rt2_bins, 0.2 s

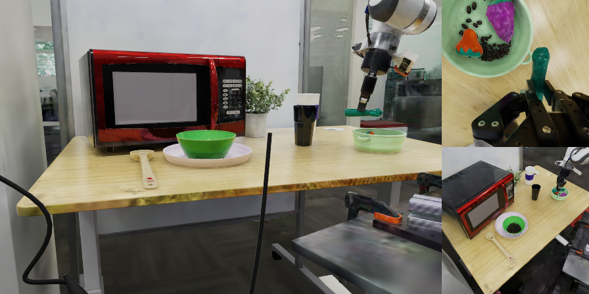R 441 -236 132, 2 32 -95, -57 78 25, 21. Camera -178 673 219, 82 -54 -20, -55 -84 0

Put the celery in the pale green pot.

0 121 107 123 128 128 138 255
